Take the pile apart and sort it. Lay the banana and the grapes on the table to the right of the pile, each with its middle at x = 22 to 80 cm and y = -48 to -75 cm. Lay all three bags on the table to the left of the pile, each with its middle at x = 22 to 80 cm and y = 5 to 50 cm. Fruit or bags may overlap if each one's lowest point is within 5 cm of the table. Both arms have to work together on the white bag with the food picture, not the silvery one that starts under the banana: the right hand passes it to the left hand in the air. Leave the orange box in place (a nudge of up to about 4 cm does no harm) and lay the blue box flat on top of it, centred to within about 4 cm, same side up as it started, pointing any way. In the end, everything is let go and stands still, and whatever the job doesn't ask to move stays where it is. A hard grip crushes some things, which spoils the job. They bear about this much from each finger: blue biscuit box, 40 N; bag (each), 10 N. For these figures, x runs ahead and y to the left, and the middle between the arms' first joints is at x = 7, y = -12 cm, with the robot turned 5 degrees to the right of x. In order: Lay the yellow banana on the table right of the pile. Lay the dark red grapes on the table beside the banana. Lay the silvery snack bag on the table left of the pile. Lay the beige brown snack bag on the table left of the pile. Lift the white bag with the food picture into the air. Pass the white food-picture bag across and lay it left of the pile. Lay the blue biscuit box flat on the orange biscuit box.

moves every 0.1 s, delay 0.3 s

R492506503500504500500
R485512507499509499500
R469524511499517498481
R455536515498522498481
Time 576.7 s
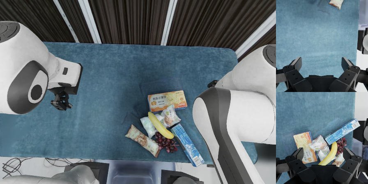C569 R560641289499600501491501400085e548557171 L436640303502600500491500400085e422557185

R443547515497527498481
R437553513496529498500
R436554499495531499500
R438554485495531499500
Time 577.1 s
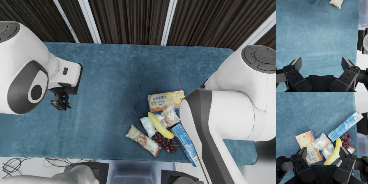C569 R553645293502600502475503403069e546556174 L436640303502600500491500400085e422557185

R445549475496530499500
R453545470497528499500
R465536472498523499500
R474529476499519500500
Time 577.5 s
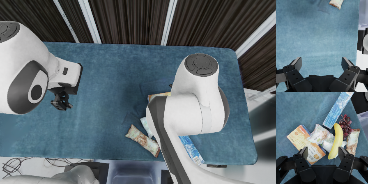C569 R535659293505600498448501415066e543553183 L436640303502600500491500400085e422557185

R484519485499512501500
R491513491499508501500
R495509495499505501500
R496507497499503502500
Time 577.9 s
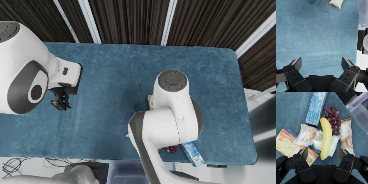C569 R524668286506600495431501428066e541552185 L436640303502600500491500400085e422557185

R496507497499503502500
R496507496
R497507497
R498506497
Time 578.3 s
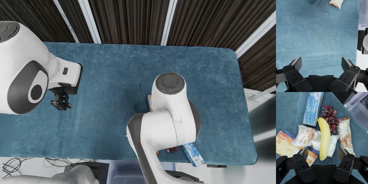C569 R523669286506600495428501430066e541552185 L436640303502600500491500400085e422557185

R498504498
R498501499
hold
hold
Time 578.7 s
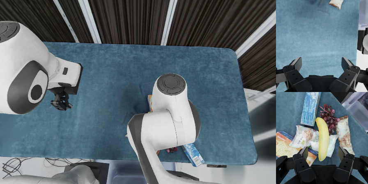C569 R523671285504600494427499432066e541552185 L436640303502600500491500400085e422557185

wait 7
R501511500
R501522499501499500500
R503540496
R504555493
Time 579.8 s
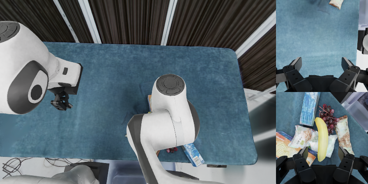C569 R522671285504600494427499432066e541552186 L436640303502600500491500400085e422557185

R504559491498499500500
R504557492497499500500
R504548495497499500500
R504540499
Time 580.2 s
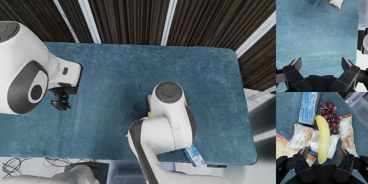C569 R523680285505600497427501431066e540551191 L436640303502600500491500400085e422557185

R505533501
R506528501498499498500
R506525501499498498500
R505522501499498498500
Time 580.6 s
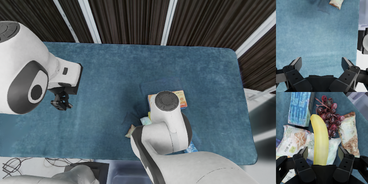C569 R522693283503600496427499432066e540549204 L436640303502600500491500400085e422557185

R505516501
R505511500
R505507501
R505504502
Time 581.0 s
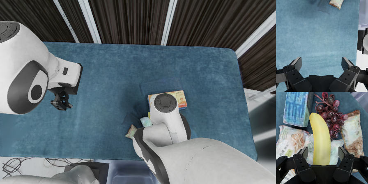C569 R522699283503600496427499432066e541549213 L436640303502600500491500400085e422557185

R505504502
R504504502
R503504501
R502503501
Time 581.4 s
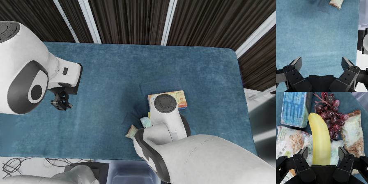C569 R523700283503600495427499432066e541549215 L436640303502600500491500400085e422557185

R500502500
hold
hold
R499499502
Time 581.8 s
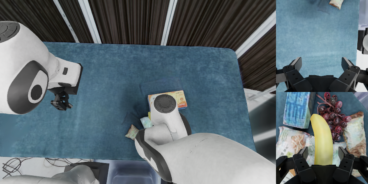C569 R524701283505600495428500431066e541550216 L436640303502600500491500400085e422557185

hold
hold
hold
hold
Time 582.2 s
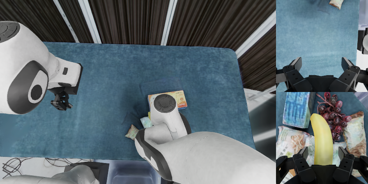C569 R523701283505600495428500431066e541550217 L436640303502600500491500400085e422557185

hold
R501500499500500500461
R501500499500500500461
R501500499500500500462
R501500499500500500476
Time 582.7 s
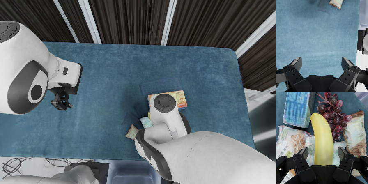C569 R523701283505600495428500431066e541550217 L436640303502600500491500400085e422557185

R501500499500500500492
R500500499500500500495
R500500499500500500495
R500500499500500500495
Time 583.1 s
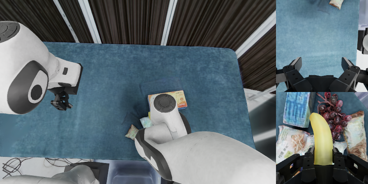C569 R523701283505600495428500431032e541550217 L436640303502600500491500400085e422557185

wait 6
R500489499
R500479499
R500463499
R499448501
R499444503
R498446503503498501490
R498461501503498501490
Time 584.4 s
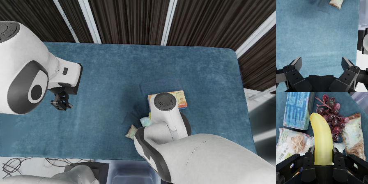C569 R524698282505600492427498432032e541549213 L436640303502600500491500400085e422557185

R497476499502498502490
R496487499501498503490
R496494498500498503490
R496495497500499503490
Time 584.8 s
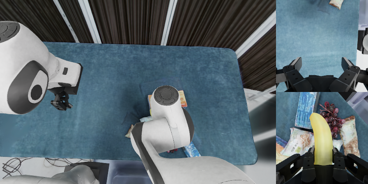C569 R525686283507600494427501432032e540550198 L436640303502600500491500400085e422557185

R496495497500499503490
R497495498
R498495499
R499496499
